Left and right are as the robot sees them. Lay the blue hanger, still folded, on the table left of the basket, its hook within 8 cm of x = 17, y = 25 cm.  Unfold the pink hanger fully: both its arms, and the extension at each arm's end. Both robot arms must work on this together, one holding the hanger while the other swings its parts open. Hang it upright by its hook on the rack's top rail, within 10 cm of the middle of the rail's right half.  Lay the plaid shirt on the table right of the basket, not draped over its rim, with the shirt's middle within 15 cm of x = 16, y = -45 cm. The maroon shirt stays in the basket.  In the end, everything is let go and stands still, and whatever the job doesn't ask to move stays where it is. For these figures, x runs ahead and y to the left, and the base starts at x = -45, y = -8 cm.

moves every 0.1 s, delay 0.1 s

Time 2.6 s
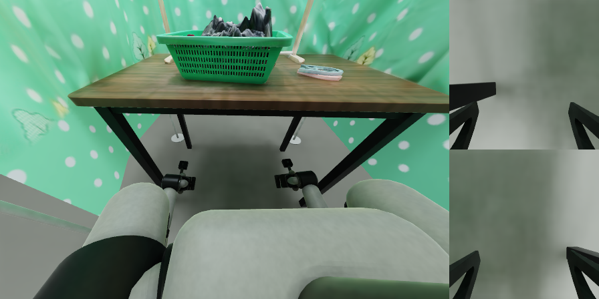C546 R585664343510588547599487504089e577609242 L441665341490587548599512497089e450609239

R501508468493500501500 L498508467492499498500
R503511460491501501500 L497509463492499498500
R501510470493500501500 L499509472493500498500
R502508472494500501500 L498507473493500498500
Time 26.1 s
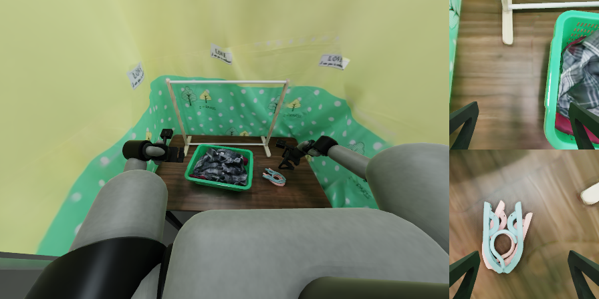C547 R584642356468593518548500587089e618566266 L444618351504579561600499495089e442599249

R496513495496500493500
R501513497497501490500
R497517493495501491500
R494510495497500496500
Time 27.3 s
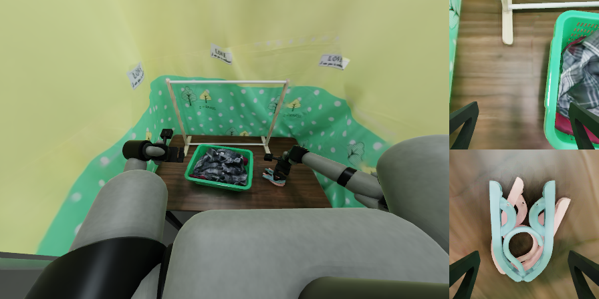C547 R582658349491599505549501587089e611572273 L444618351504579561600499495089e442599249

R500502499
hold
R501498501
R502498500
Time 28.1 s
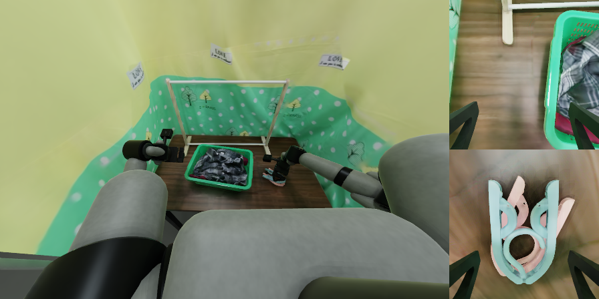C547 R581659349493600503549501587089e609572274 L444618351504579561600499495089e442599249

hold
R500504500
R500508500
R499509500
R497506500
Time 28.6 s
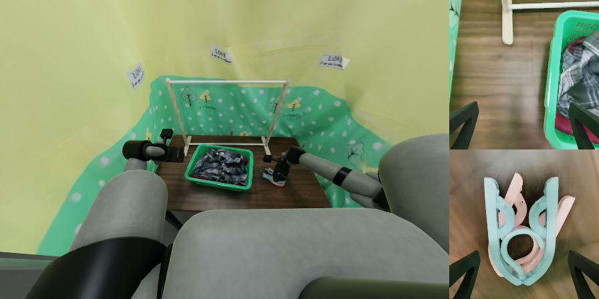C547 R582661349493600503549501587089e609573275 L444618351504579561600499495089e442599249

R497507499
R498508499
R498510499
R498510499
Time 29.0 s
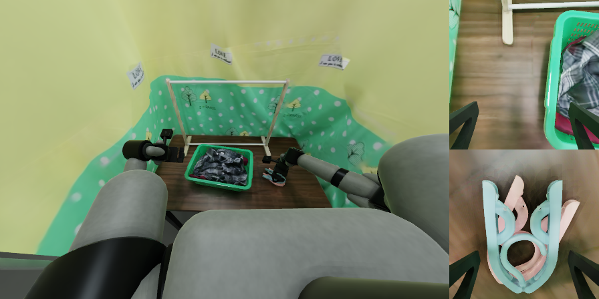C547 R581663349493600503549501587089e608574275 L444618351504579561600499495089e442599248

R498506499
R498503499501500500495
R499501500501500500495
R499501500500500500492
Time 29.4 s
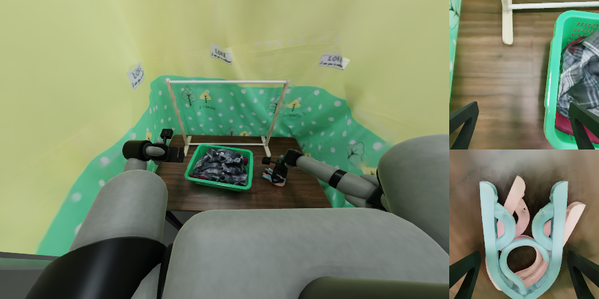C547 R581665349493600503549501587086e607575275 L444618351504579561600499495089e442599249

R499501500500500500492
R499500500500500500492
R500500500500500500492
R500500500500500500492
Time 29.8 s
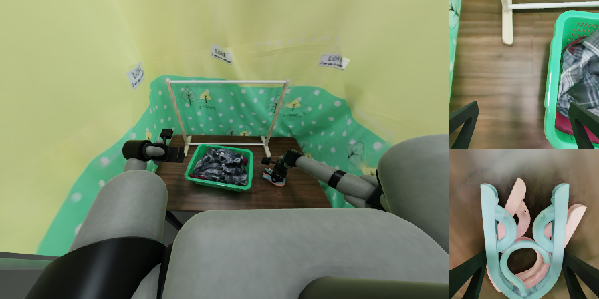C547 R581665349493600503549501587074e607575275 L444618351504579561600499495089e442599248

R500500499500500500492
R500500499500500500495
R500500499500500500495
R500500499500500500506
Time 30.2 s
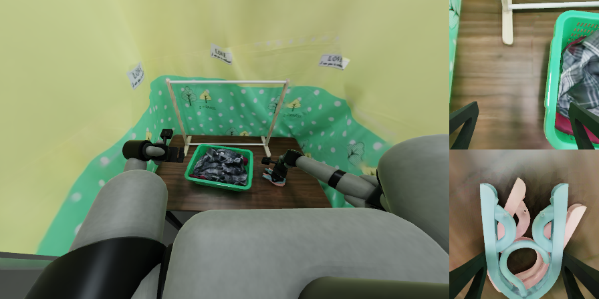C547 R581665349493600503549501587071e607575275 L444618351504579561600499495089e442599248

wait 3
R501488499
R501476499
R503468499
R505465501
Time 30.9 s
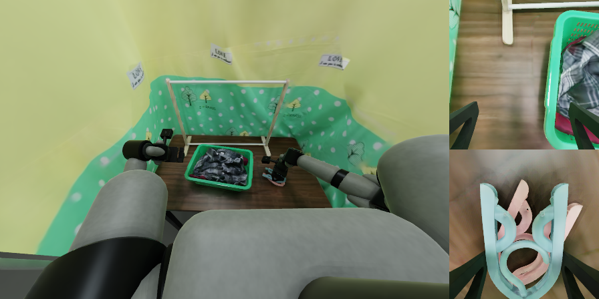C547 R580661348493600504549500587072e609573274 L443618351504579561600499495089e442599248

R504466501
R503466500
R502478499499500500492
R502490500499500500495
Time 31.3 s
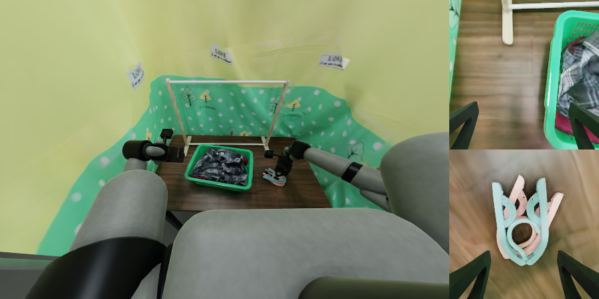C547 R582649349493600505548499587065e613567274 L443618351504579561600499495089e442599248

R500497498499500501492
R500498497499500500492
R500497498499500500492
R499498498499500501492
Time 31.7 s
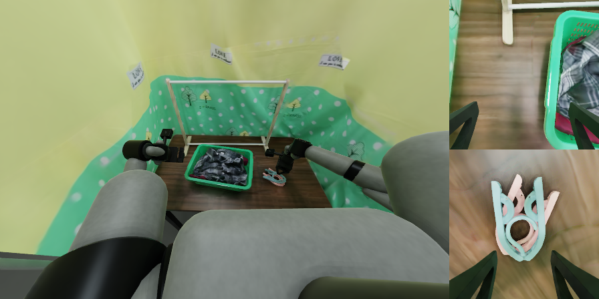C547 R582648349494600504548499588053e613566274 L443618351504579561600499495089e442599248

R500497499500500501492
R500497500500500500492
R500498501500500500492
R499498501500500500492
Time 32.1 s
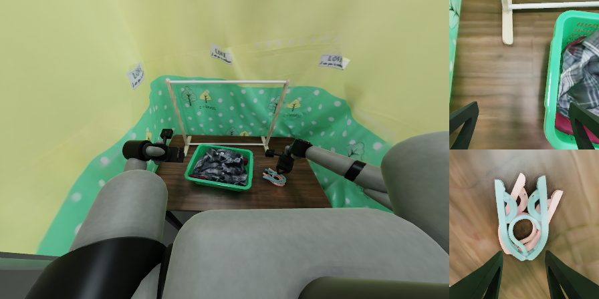C547 R582648348493600503548500588041e614566274 L443618351504579561600499495089e442599248

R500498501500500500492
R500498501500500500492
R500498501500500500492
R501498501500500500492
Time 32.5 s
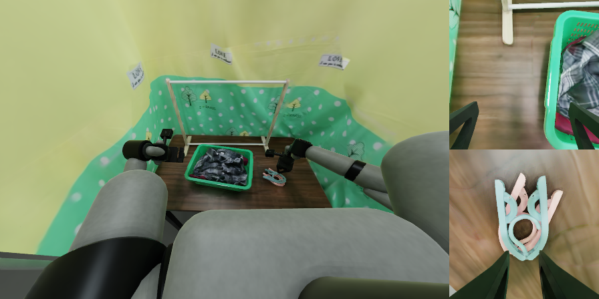C547 R582648348493600503548500588028e614565274 L443618351504579561600499495089e442599248

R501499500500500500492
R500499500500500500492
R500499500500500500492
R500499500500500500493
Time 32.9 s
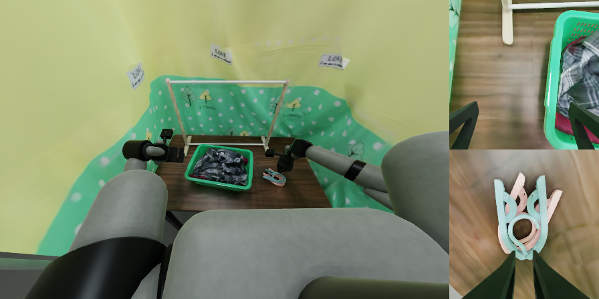C547 R582648348493600503548500588015e614565274 L443618351504579561600499495089e442599248

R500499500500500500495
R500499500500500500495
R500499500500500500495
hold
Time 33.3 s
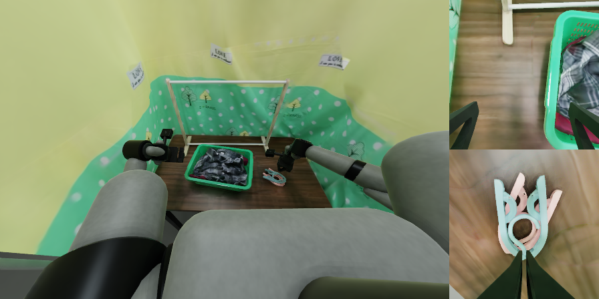C547 R582648348493600503548500588002e614565274 L443618351504579561600499495089e442599248

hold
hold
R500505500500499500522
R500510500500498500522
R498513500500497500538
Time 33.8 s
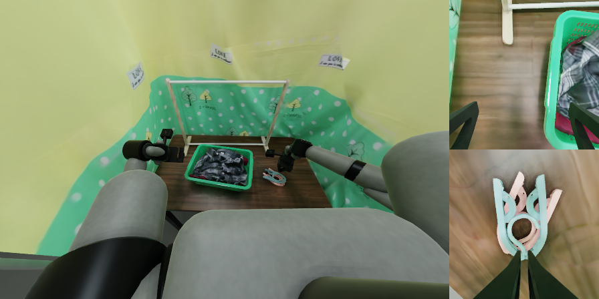C547 R583649349493600503548500588013e613566274 L443618351504579561600499495089e442599248

R496515498500497500526
R496511497500498500514
R497510498500498500525
R498509500500498500524
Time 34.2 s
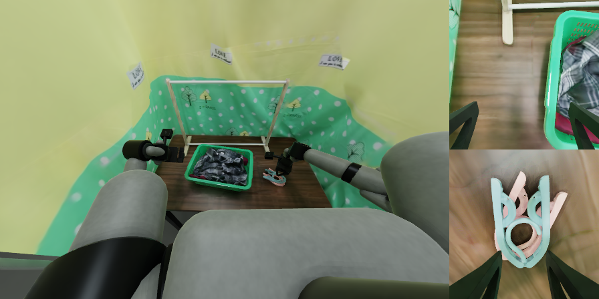C547 R582653348493600503546501589049e612568274 L443618351504579561600499495089e442599248

R498510499500498500513
R497507498
R497507498500498500524
R498508499500498500524
